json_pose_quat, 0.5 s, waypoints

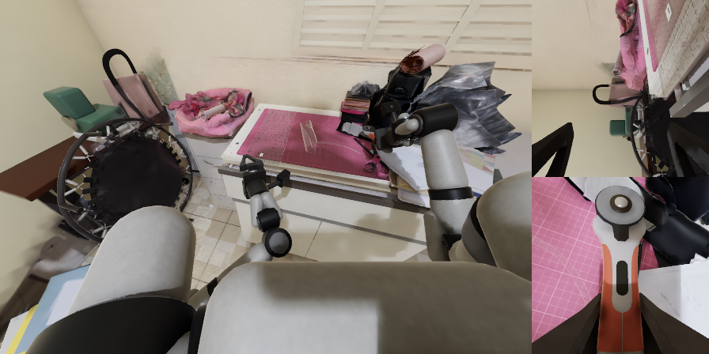R 585 -351 76, 69 -14 -71, 2 -98 21, 29. L 468 126 63, 94 34 -1, -1 0 -100, 77. Base. Camera 66 63 429, 70 1 -72, 0 -100 -1
{"right": {"position": [0.585, -0.351, 0.076], "rotation": [0.094, 0.922, 0.047, 0.372], "gripper": 0.029}, "left": {"position": [0.468, 0.126, 0.063], "rotation": [0.576, -0.584, 0.408, -0.402], "gripper": 0.077}, "base": [0.000, 0.000, 0.000]}

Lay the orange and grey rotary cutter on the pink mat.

{"right": {"position": [0.602, -0.291, 0.076], "rotation": [0.115, 0.913, 0.002, 0.392], "gripper": 0.000}, "left": {"gripper": 0.078}, "base": [0.000, 0.000, -0.002]}
